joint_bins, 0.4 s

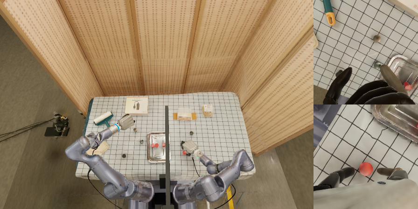R joints 32 -75 2 -107 -66 48 -38, 299 -169 53, -19 29 -94, 84 55 0, 41, tips -3 93 121, -16 127 141, -25 79 102, -36 78 79, -53 79 71. L joints -71 -39 22 -100 95 56 28, 441 263 260, 8 4 -100, 47 -88 0, 42, tips 36 90 119, 61 124 135, 54 76 86, 61 79 67, 72 81 52. Camera -83 13 1416, 50 3 -86, 3 -100 -2

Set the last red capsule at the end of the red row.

124 108 126 154 117 127 137 117 128 128 128 128 128 128 128 128 128 128 128 128 128 128 128 128 128 128 128 128 128 128 121 128 128 128 128 128 128 128 128 128 128 128 128 128 128 128
